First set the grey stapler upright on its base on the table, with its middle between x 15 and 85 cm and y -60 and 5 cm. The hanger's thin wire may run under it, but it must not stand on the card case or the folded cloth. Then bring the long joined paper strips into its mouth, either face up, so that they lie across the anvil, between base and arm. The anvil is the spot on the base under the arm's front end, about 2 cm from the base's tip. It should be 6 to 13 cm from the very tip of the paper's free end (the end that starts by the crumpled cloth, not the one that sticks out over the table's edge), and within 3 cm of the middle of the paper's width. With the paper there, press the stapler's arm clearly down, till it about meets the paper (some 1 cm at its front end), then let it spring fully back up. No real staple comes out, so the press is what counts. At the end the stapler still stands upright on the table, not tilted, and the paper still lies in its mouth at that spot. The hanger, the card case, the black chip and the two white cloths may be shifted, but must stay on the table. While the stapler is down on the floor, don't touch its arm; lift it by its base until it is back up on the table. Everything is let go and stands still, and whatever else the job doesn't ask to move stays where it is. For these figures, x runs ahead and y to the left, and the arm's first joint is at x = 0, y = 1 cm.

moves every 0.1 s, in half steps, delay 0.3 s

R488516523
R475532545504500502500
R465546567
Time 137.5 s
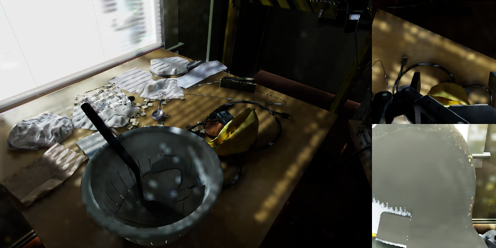C539 R591545393508598482470486406088e675453331

R468542561
R466544568506498500495
R461544575506498500495
R456548581507498502500
R463538568
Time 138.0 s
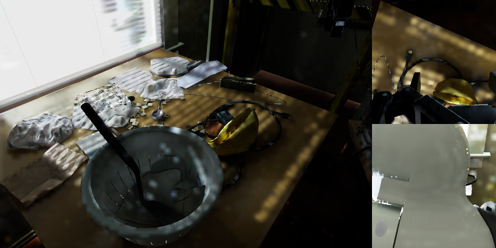C539 R588551399507598484468487406088e670451334

R462542569
R459544572504498502500
R452548577504498505500
R459540563
R459542566504498505494
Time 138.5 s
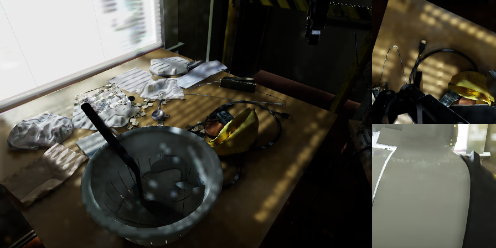C539 R583558411507599487468490406083e657448341

R454544570504498505494
R451550578504500505500
R461542565
R459544569503498503500
R456546571505498503500
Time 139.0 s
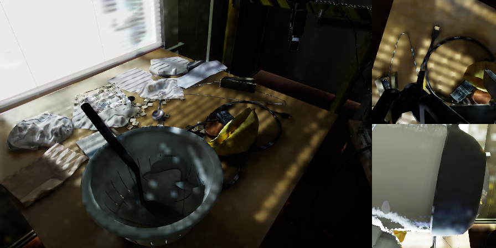C539 R576567423505599490468492405077e643449349

R452550580507498505500
R462542566505498503500
R462546569505498503495
R458548575505498503495
R455550583507500505500
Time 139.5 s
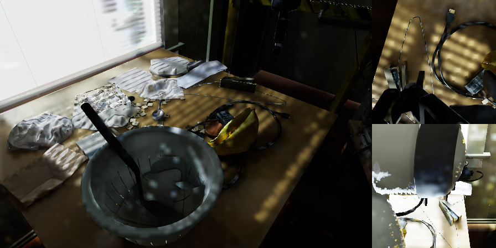C539 R569575434504600492468494405077e629452355

R466542571504500505500
R465546574505500503500
R462548579505498503500
R456550581507498505500
R462544569504498505500
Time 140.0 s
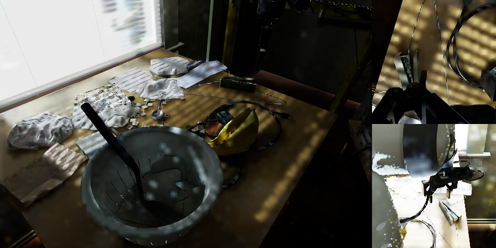C539 R564582444503600495468496405072e618456361

R465542564504498505495
R467538557504498505495
R469532553502498506495
R472528544502498506500
R475522539502498506500
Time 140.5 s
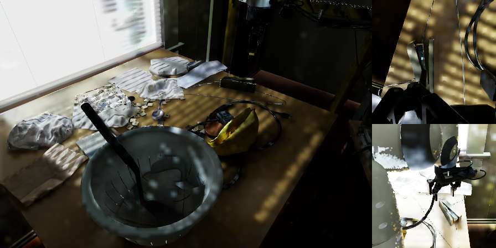C539 R559589455503600497468499405069e608463367

R479518534502498506500
R480516530502498506500
R481514527502498506500
R482514525502498506500
R482516525502498506500
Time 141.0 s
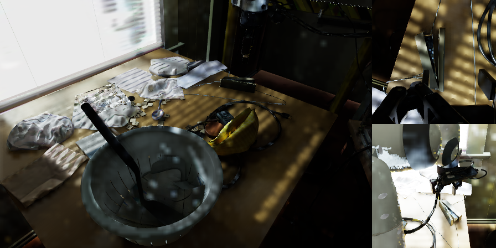C539 R556593461503600499468500405066e604468371

R484512521502498506500
R487510516
R489506512
R489504509
R491504508500500506500
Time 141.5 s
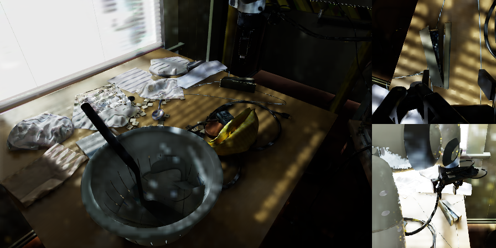C539 R554595464503600500468501405066e602471373

R491504508500500506500
R494504508
R497502505
hold
hold
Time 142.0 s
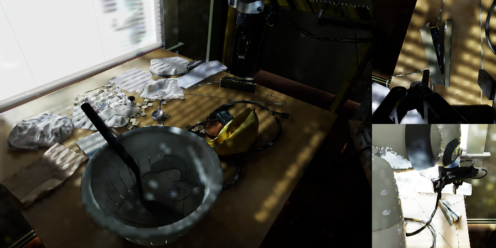C539 R553596464501600500468500405066e602471374

hold
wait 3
R485524510
R469548519500502500500
R467552523
R461568528502504499500
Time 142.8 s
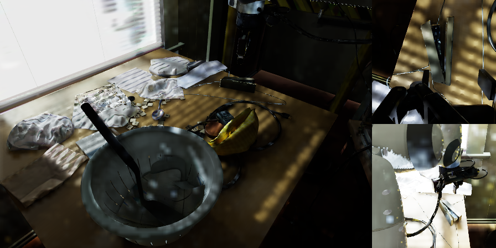C539 R552596465500600500468500405066e601473375

R457574533
R462560529
R471562525
R478564521
R486566514500506500500
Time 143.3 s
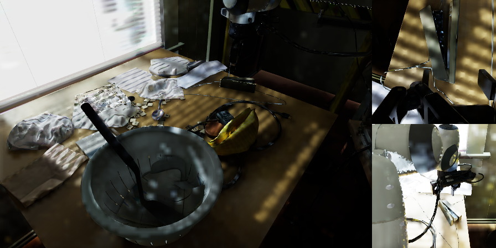C539 R546607468500600500468500405066e596480379

R492570512
R495550510
R495528507
R494508505502504499460
R494498502502504499460
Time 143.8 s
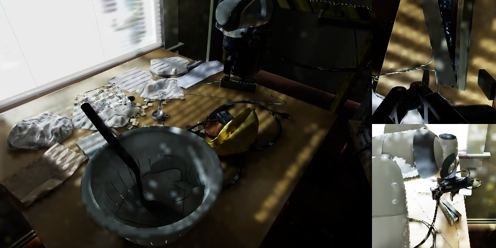C539 R544619470500600499467499406066e592488383

R496496501500504500460
R497496500500504500460
R499498498500502500460
R502500496499502498463
R502500496499502498464
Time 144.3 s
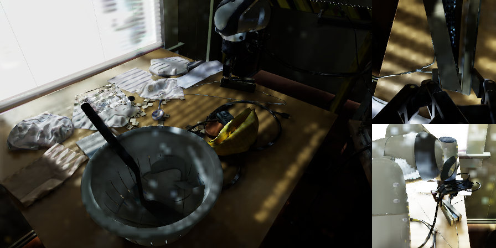C539 R543620471500600500466500406041e592491384

R502500496499500498464
hold
hold
hold
hold
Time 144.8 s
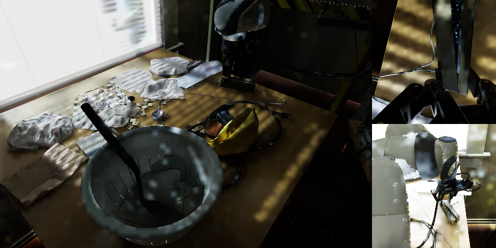C539 R543620471500600500465500406037e591491383

R502476496506498495490
R500450494513496494490
R499442496524502488490
R497436500531508484490
R498444501539514481490
R498456504544520478490
R499464508546522477490
R500470516547522476490
R498474523550522476490
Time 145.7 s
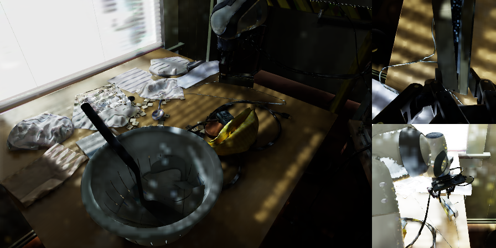C539 R541614471511598515460518410037e586489375

R497476531550522476490
R494476534552520475490
R490474535551520473490
R487474537548518470490
R483472535547518468490
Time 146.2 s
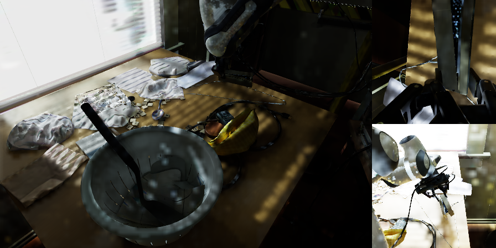C539 R540613470529589536451546426037e576495362

R480474535545516467490
R480476535544516465490
R479480534541514465490
R475480532541514465490
R473484530538512465490
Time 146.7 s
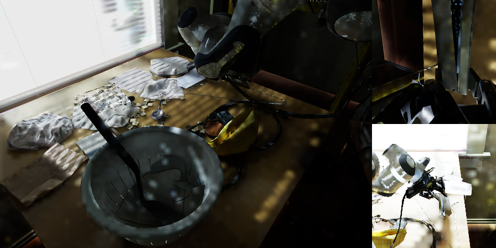C539 R540614472549571550452570447037e569511354

R472488529537510466490
R474496528527504477490
R476500528518498485490
R481496524512496490490
R481492518508496494490
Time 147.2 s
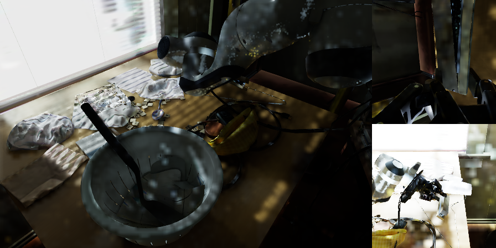C539 R539617473566551555462586466037e566528355

R482494513505496496490e508508525
R483500511e508506525
R485504507
R485508504
R486508502
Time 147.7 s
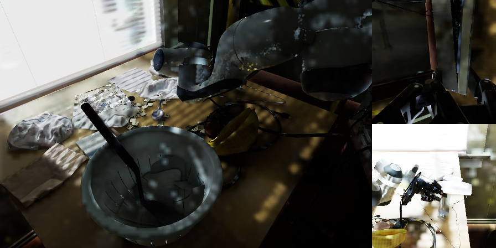C539 R538618476568546558465589471037e567535359

R486508499
R486508499
R486508499
R486508499
R486508499
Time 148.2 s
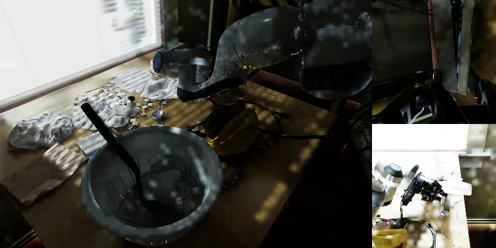C539 R538618477568544558466590472037e568536361

R486508499
R489508499
R490508498
R493508498
R496508498
R497508497
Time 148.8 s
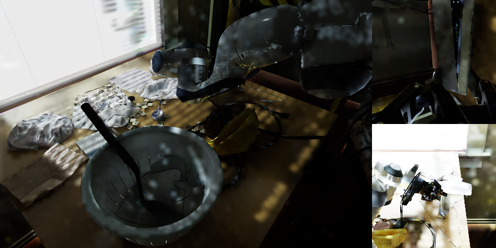C539 R537618477568545558466590471037e568536361

R497508497
R497508497
R499504498
R499500498
R500496500497500500514
R503492500
R504488502497500500520
R505480503500500500514
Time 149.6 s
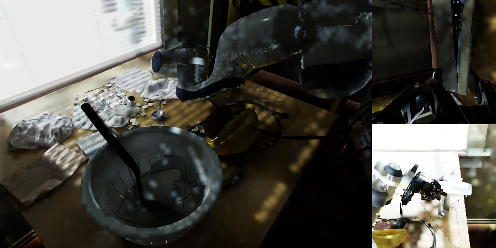C539 R537618477568545559466589471037e568536362

R493478495498498501505
R483478483e496474495
R472470474e496470493
R467462467
R473434471
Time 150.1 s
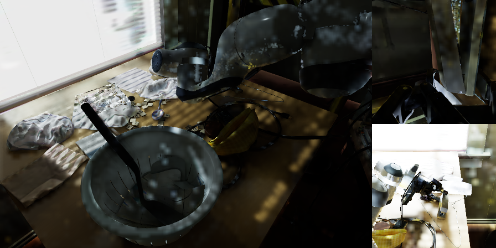C539 R536618477568545559466589471057e568535362

R482406476498504501500
R501398486491504508500
R516402491482504515500
R536416499470502523500
R547434500462500532500
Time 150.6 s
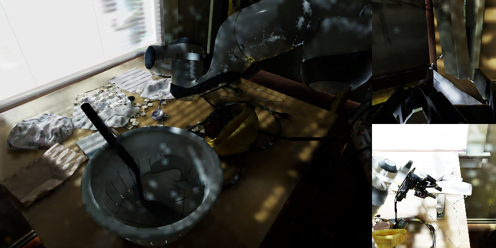C539 R529611474565548560464588469056e568529361

R551448496456498537500
R555456490452498543500
R554460486451498544500
R552460485451498544500
R550460484452496546500
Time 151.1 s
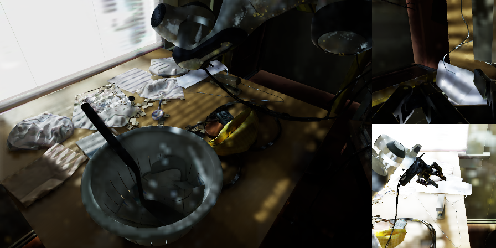C539 R532598479555566551450575456056e571511363

R545460485454496544500
R545460485454494544500
R542460485457494545500
R541462486457494545500
R541462489458494546500
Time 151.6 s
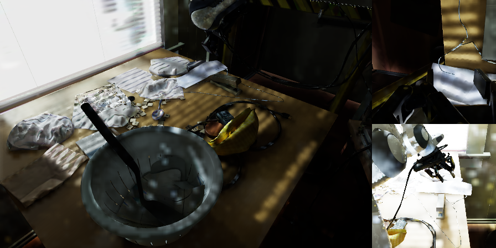C539 R538591483535589531435546439056e582493371

R541462489458496543500
R542462485457496542500
R532474479468496530500
R518486475479496518500
R508500469486496509500
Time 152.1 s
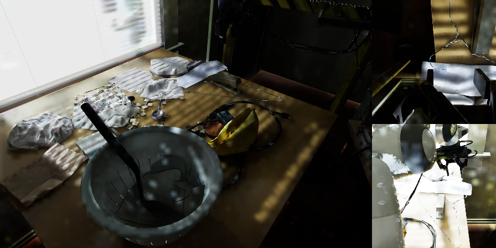C539 R544583487508599509429512431056e593484379

R500508466490498503500
R504510468491498502500
R511508473491500502500
R513506478493500501500
R514504486
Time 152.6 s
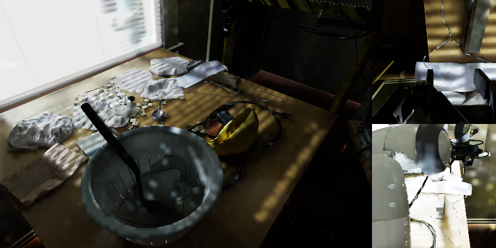C539 R545580487501600503429503429056e598481383

R512500490
R508498494
R503496495
R500496497
hold
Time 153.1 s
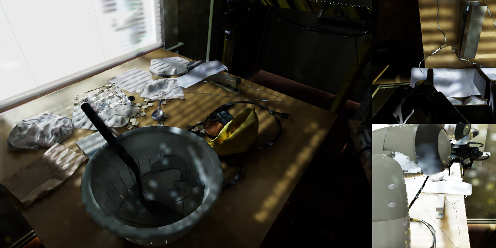C539 R546581484500600499429499429056e599481382

hold
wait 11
R503512513498506513500
R507520523494514526500
R511530532490520537500
R514534541488522544500
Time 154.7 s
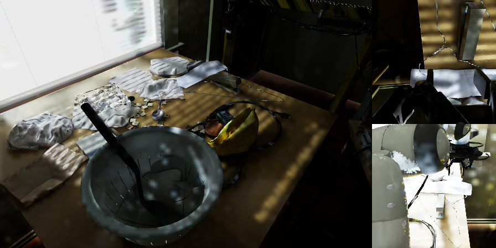C539 R546581483499600499429499430056e600480383

R512536542488522547500
R508536540489522546500
R504536539489522546500
R501538538489522546500
R501538538489522546500
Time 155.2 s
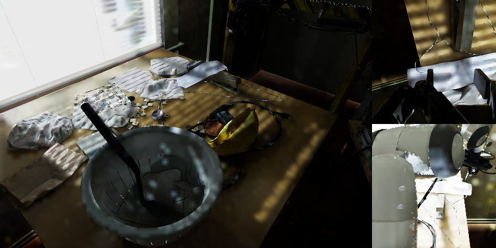C539 R550585489473596491423473442056e605481389

R502538540491524545500
R504536541489524543500
R505536543489524543500
R505534543488524544500
R505534543488524544500
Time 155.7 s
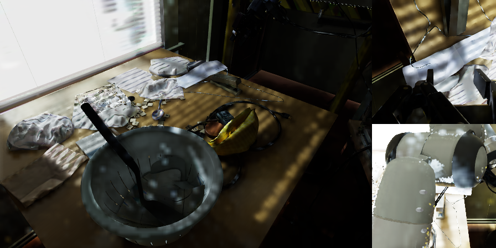C539 R551591495445583489428446457056e613485397

R503532544488522547500
R502530543486520548500
R503528544486520548500
R505528546486522548500
R505528546486522548500
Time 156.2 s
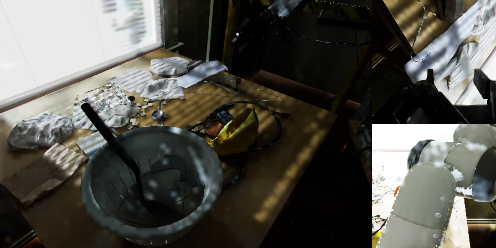C539 R553597500425566494438427472056e620491404

R505528546486522548500
R505528546486520548500
R507528546487522550500
R509530548487522550500
R510530546487522550500
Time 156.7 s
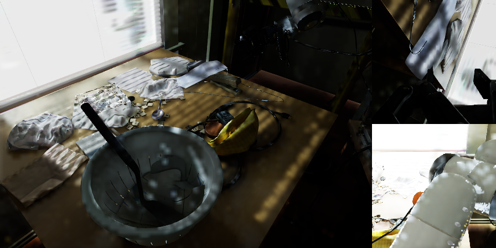C539 R555602506409542501458410488056e628502411

R508546540489518543500
R504558533492514533500
R499550524497508524500
R494546518499504517500
R493538514501502510500
